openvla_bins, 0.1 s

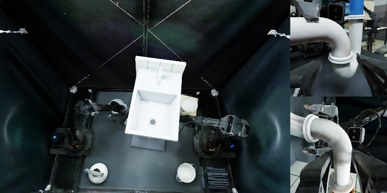R 3 122 1073, -95 -1 30, -26 -43 -86, 29. L -6 183 1105, 81 44 -38, -57 73 -38, 59. Camera 1236, 2 -44 -90

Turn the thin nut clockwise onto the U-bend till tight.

128 128 128 128 128 128 0 127 128 128 129 123 119 254
